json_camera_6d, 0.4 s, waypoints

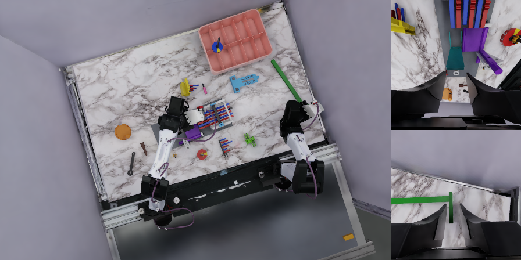R 517 -100 1409, 75 -44 50, 53 85 -4, 32. L -81 -28 1345, 24 -4 97, 36 93 -5, 49. Camera 1462, 0 -5 -100
{"right": {"position": [0.517, -0.100, 1.409], "rotation": [0.401, -0.295, -0.867, 0.531, 0.846, -0.042], "gripper": 0.032}, "left": {"position": [-0.081, -0.028, 1.345], "rotation": [0.900, -0.363, -0.243, 0.362, 0.931, -0.051], "gripper": 0.049}}

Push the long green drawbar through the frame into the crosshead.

{"right": {"position": [0.534, -0.118, 1.426], "rotation": [0.419, -0.306, -0.855, 0.549, 0.835, -0.030], "gripper": 0.032}, "left": {"position": [-0.081, -0.028, 1.346], "rotation": [0.899, -0.367, -0.238, 0.365, 0.929, -0.053], "gripper": 0.050}}
